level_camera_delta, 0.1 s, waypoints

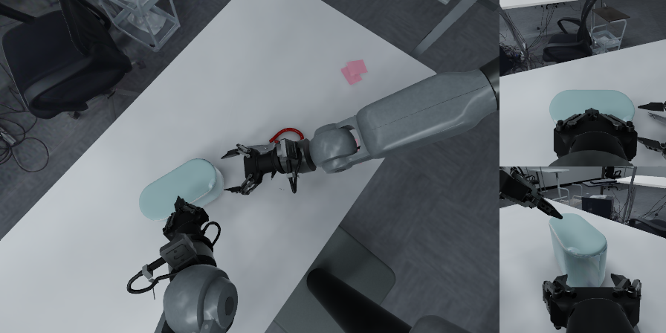R -71 674 124, -81 58 -8, -10 0 99, 89. L -169 593 50, -38 72 59, 84 0 54, 0. Camera 755, 0 98 21, 100 0 0

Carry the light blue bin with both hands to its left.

R493501493500499500500 L500500500500500499500
